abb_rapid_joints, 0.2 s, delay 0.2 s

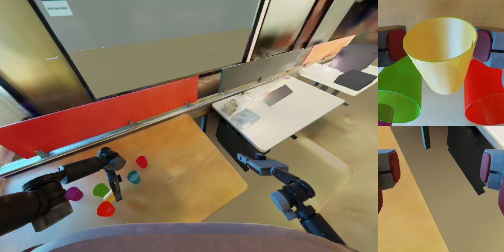R joints -108 92 -112 109 -27 -49 -156, 529 -399 205, 72 1 -69, 1 -100 -1, 105. L joints -119 -85 146 -34 -28 66 20, 348 489 32, -15 20 -97, -81 -59 0, 61. Torso joints 283. Base. Camera 78 2 972, 69 0 -73, 0 -100 0
T_ROB_R: MoveAbsJ [-108.1,92.0,-112.3,108.9,-26.6,-49.5,-155.5], vmax, fine, tool0;
T_ROB_R: g_MoveTo 105.0;
T_ROB_L: MoveAbsJ [-119.1,-84.8,145.8,-34.0,-27.7,66.3,20.0], vmax, fine, tool0;
T_ROB_L: g_MoveTo 60.9;
Set_torso [283.4];
Set_base [0.0,0.0,0.0];

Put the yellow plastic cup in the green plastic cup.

T_ROB_L: MoveAbsJ [-119.1,-84.9,145.8,-33.1,-27.7,66.1,20.2], vmax, fine, tool0;
T_ROB_L: g_MoveTo 10.6;
